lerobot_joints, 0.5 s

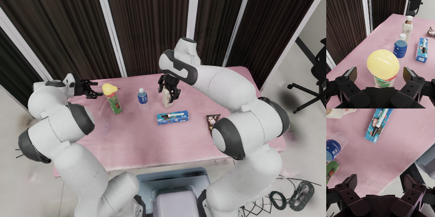R joints 13 5 4 -111 24 108 21, 499 -1 300, -22 35 -91, -85 -53 0, 85. L joints 34 20 -5 -107 -62 108 79, 626 381 256, 40 -76 -51, -89 -46 0, 85. Camera -140 29 1135, 56 -1 -83, -7 -100 -3
{"right_j1.pos": 13.0, "right_j2.pos": 5.1, "right_j3.pos": 4.4, "right_j4.pos": -111.3, "right_j5.pos": 24.2, "right_j6.pos": 108.3, "right_j7.pos": 21.1, "right_grip.pos": 100, "left_j1.pos": 33.5, "left_j2.pos": 20.4, "left_j3.pos": -5.0, "left_j4.pos": -107.4, "left_j5.pos": -62.3, "left_j6.pos": 108.3, "left_j7.pos": 79.1, "left_grip.pos": 100}

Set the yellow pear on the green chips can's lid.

{"right_j1.pos": 13.0, "right_j2.pos": 5.1, "right_j3.pos": 4.4, "right_j4.pos": -111.3, "right_j5.pos": 24.2, "right_j6.pos": 108.3, "right_j7.pos": 21.1, "right_grip.pos": 100, "left_j1.pos": 36.6, "left_j2.pos": 14.2, "left_j3.pos": -2.4, "left_j4.pos": -107.8, "left_j5.pos": -58.4, "left_j6.pos": 100.7, "left_j7.pos": 75.9, "left_grip.pos": 99}
